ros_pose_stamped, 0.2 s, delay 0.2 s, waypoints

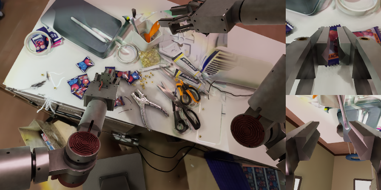R 584 -221 234, 55 36 -75, -64 76 -11, 39. L 511 -42 33, 70 -21 -68, -29 -96 0, 10. Camera 265 -27 640, 23 -19 -95, -15 -97 16
right_pose: {position: {x: 0.5843, y: -0.2206, z: 0.2345}, orientation: {x: -0.338, y: 0.873, z: 0.072, w: 0.344}}
right_gripper: {position: 0.0388}
left_pose: {position: {x: 0.5109, y: -0.0418, z: 0.0326}, orientation: {x: 0.907, y: -0.134, z: 0.395, w: 0.058}}
left_gripper: {position: 0.0095}

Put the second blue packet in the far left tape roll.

right_pose: {position: {x: 0.5821, y: -0.2179, z: 0.2329}, orientation: {x: -0.338, y: 0.872, z: 0.074, w: 0.346}}
right_gripper: {position: 0.0400}
left_pose: {position: {x: 0.5109, y: -0.0418, z: 0.0286}, orientation: {x: 0.908, y: -0.131, z: 0.394, w: 0.056}}
left_gripper: {position: 0.0081}
